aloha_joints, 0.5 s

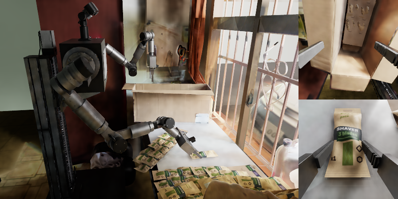R joints 125 -95 -112 -58 -10 50 26, 579 -162 17, 71 3 -71, 4 -100 0, 49. L joints -138 -71 112 -114 -55 142 -50, 397 405 312, 1 -1 -100, -1 -100 1, 92. Camera 167 -1147 717, 13 93 -34, 99 -14 0
[-2.404, -1.239, 1.963, -1.981, -0.954, 2.484, -0.880, 1.00, 2.177, -1.662, -1.955, -1.011, -0.169, 0.877, 0.447, 0.53]

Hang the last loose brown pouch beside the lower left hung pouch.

[-2.404, -1.239, 1.963, -1.981, -0.954, 2.484, -0.880, 1.00, 2.177, -1.662, -1.955, -1.012, -0.168, 0.877, 0.446, 0.44]
